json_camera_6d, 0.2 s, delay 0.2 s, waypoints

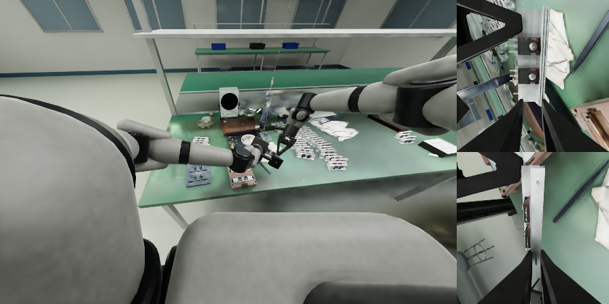R 239 5 604, -35 89 30, 33 -19 93, 8. L 154 -12 605, 45 -7 89, -42 86 29, 20. Base. Camera 567, 0 -70 -72
{"right": {"position": [0.239, 0.005, 0.604], "rotation": [-0.878, -0.422, 0.227, 0.329, -0.188, 0.925], "gripper": 0.008}, "left": {"position": [0.154, -0.012, 0.605], "rotation": [0.787, 0.503, -0.357, -0.421, 0.861, 0.285], "gripper": 0.020}, "base": [0.000, 0.000, 0.000]}

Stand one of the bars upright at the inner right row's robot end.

{"right": {"position": [0.260, 0.014, 0.607], "rotation": [-0.877, -0.422, 0.230, 0.335, -0.194, 0.922], "gripper": 0.000}, "left": {"position": [0.126, -0.004, 0.578], "rotation": [0.845, 0.391, -0.364, -0.367, 0.920, 0.135], "gripper": 0.020}, "base": [0.000, 0.000, 0.000]}
